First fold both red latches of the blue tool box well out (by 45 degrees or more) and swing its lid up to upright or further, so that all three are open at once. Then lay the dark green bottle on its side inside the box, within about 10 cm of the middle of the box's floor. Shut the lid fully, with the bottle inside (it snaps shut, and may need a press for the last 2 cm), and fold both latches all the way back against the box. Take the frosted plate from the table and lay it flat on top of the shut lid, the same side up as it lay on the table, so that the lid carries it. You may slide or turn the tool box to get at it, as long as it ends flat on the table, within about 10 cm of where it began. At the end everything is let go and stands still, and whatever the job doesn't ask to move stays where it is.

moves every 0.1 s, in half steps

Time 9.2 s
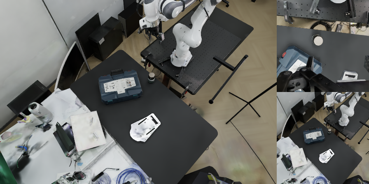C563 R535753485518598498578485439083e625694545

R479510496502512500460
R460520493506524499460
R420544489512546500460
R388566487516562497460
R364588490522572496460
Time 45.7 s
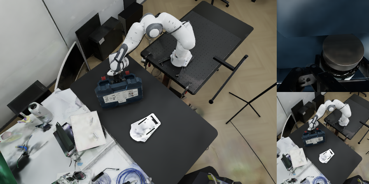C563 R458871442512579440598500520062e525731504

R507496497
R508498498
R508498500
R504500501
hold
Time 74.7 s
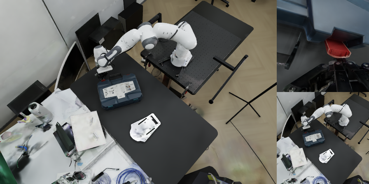C563 R415870468498591458416476452000e519751499

R516468477504510499500
R516474479504510499500
R517480481504508499500
R513484485504508499500
R512488488502508500500
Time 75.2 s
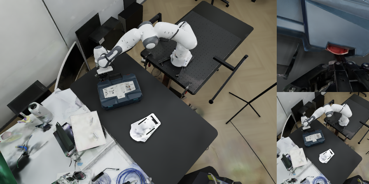C563 R416867464498591458416476452000e520748497

R511492492502508500500
R511492492502508500500
R511492492502508500500
R510492490502508500500
R510492490502508498500
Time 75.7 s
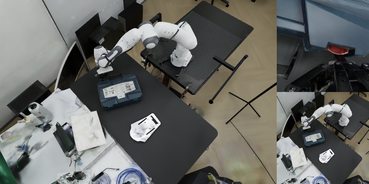C563 R416867464497591459415476452000e521747497

R510492490502508498500
R510492490502506498500
R510492490
R509494492
R505496495
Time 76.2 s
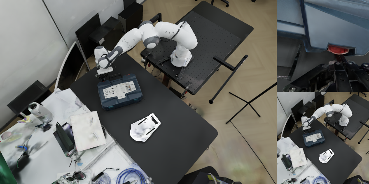C563 R417866463496592460414477455000e521745495

R504498497
hold
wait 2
R496486513
R491470526
R494444523505482505540
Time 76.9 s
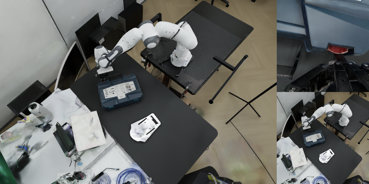C563 R417864463497591459414477455001e522743495

R498424519511464512540
R505424507520436519540
R516432497527418523540
R519450484530406527540
R522466475530400527540
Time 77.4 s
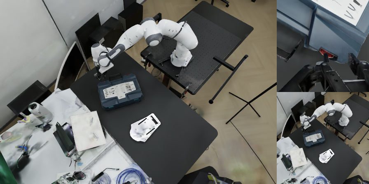C563 R419851459501594467437475427036e525736493

R520478466530396527540
R519484462528396527539
R517488452527396525531
R518490444525396526522
R517492431523396524513
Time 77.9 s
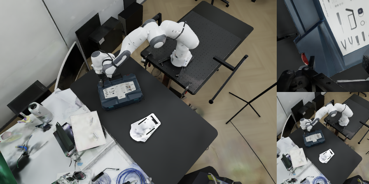C563 R426847444503599485503485401081e530732484

R517494421521396524505
R519498411519396523500
R520502404519398523500
R523506398517398523500
R524510393515400524500
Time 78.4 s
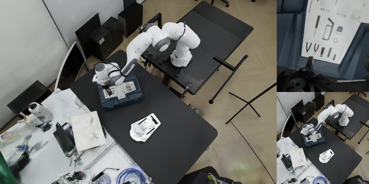C563 R436846423499600496562498421084e535732475

R530514390515400524500
R532518392515400524500
R535522394512400522500
R536524393512400522500
R533528398514398522500
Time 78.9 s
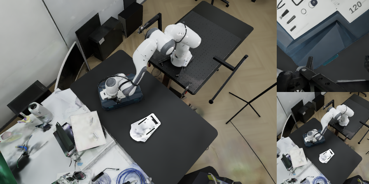C563 R449849401490599502595510471084e541732466

R532530400515398524500
R526534403515396524500
R522536404515396524500
R515538408517394523500
R511538408517394525500
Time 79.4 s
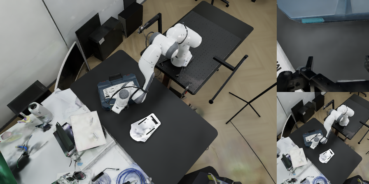C563 R461853383477597503592520534084e546734459

R505538407517394525500
R502538404517394525500
R501536398517394527500
R498536393515394528500
R498536384516396530500
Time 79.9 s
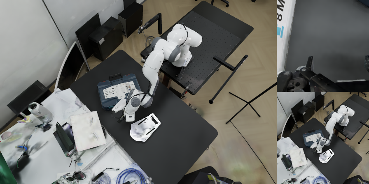C563 R468858369466594498555522581084e549738454

R501538380516396530500
R504540375516396531500
R508542372516398531500
R514542369515400534500
R517544368515400534500
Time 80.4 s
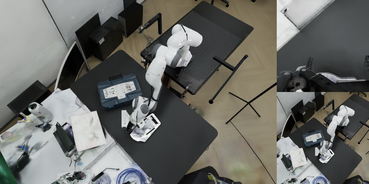C563 R477863348456588484487511599084e552749448

R515544379510410533500
R514544391508422529500
R502540414505440524500
R493534434502454520500
R481524453497470515500
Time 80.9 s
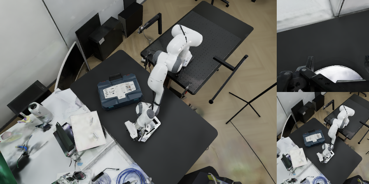C563 R484869335454585474451500587084e555760444

R475514466494482511500
R473508475493488507500
R473506479493490507500
R476506480493490507500
R476508482495490505500
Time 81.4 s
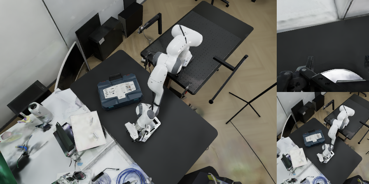C563 R484870333453584472447499585084e555763444

R477508486495492505500
R479500488494496503500
R483492487494498501500
R489486488
R498486490
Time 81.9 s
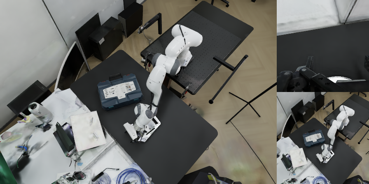C563 R481872331453582468444500583084e554768445

R503492495
R506498501
R505502505
R503502506
R503502506
R503502506
R503502506
R503502506
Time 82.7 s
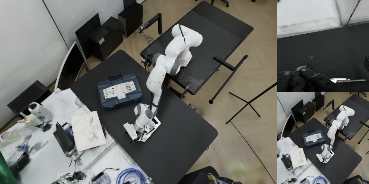C563 R481871330453582467444501583084e553768445

R503502506
R501500504
R501498504
hold
hold
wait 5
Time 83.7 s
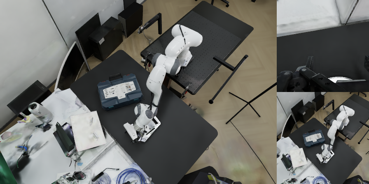C563 R481871331453582468444500583084e553768445

hold
hold
hold
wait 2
R500522500
R500542498
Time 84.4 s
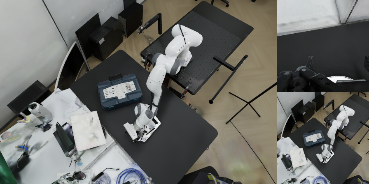C563 R481872331453583469444500583084e553768445

R500552498
R499558494
R502546491
R508534490
R526518495494500503500
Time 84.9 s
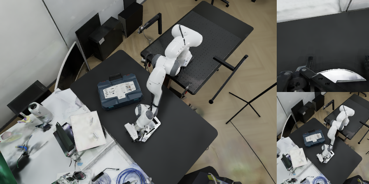C563 R483879334454584470444499583084e554771445

R540508498493500505500
R561504513493500505500
R579502528
R591498539
R599496546
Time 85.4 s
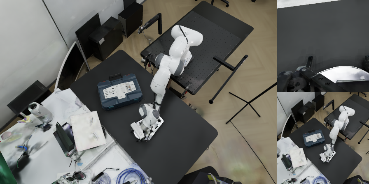C563 R495881335452582468443499582084e560764441

R602496552
R604494553
R602494554
R602494552
R604496551
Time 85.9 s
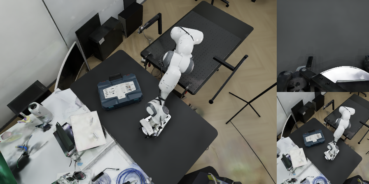C563 R511881342451581469444498583084e572752437

R603494547
R604494545
R604494543
R604496543
R603496539
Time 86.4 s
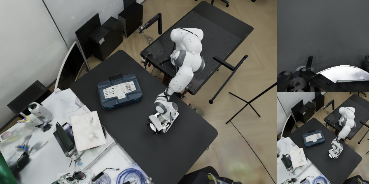C563 R530880351451582469444498583084e591745434

R603496537
R603494535
R603496535
R603496535
R603496535
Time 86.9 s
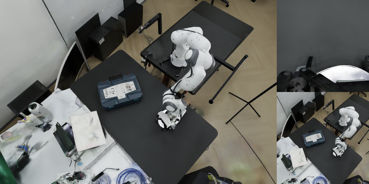C563 R548880359451581469445498583084e608741435

R602494533
R602494533
R600494534
R591496529
R580494525
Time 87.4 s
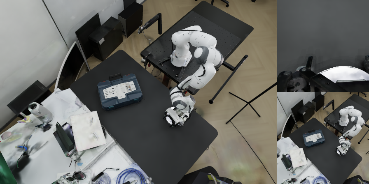C563 R566880366452582469444499583084e621738439

R562494517
R549496511
R531496502
R519496494
R512496489
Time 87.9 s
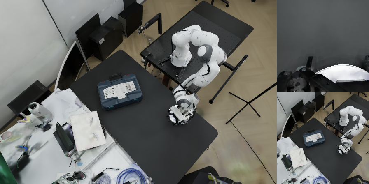C563 R572880370452582469445499583084e625736441

R510496488
R510496486
R510496486
R508498486
R506500487
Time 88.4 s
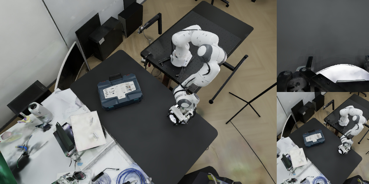C563 R573879369452582468444499583084e626735442

R502502489
R500502492
R499504496
R498504498
R498504500
R498504500
R498504500
R498504500
R498504500
R498504500
R498504500
R498504500
R498504498
hold
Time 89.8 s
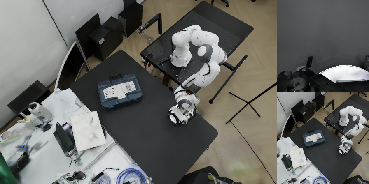C563 R573879369452582468444500583084e626735442

hold
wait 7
R498482498
R493462495
R487436517507492507500
R481410540516484517500
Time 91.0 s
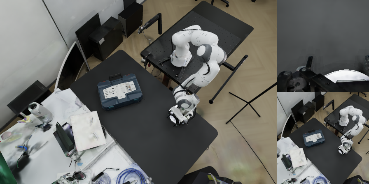C563 R572877367451581467443499582084e625733443

R484390585528470529500
R491378622538460540500
R526378646539452543500
R557382656539448543500
R597396653532444539500
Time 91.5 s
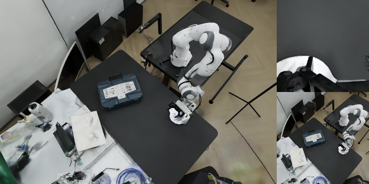C563 R571862380442575468429473565084e626717452

R622412646525444534500
R638430636518444529500
R643444629513446526500
R644460623511444526500
R641470618510444529500
